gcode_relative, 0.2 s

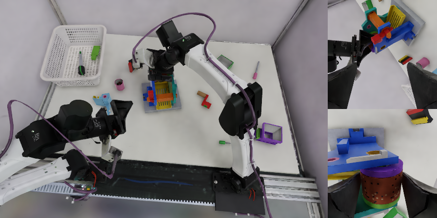R 388 35 173, 18 54 -82, 93 17 32, 68. L 166 133 232, 46 -70 -55, -14 55 -82, 85. Camera -122 -14 829, 46 2 -89, 7 -100 1

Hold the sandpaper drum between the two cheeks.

T1 G91 G1 X0.2 Y-0.2 Z-4.9 A-0.7 B1.5 C0.1 S26.3
T2 G91 G1 X0.0 Y0.0 Z0.0 A0.0 B0.0 C0.0 S85.4
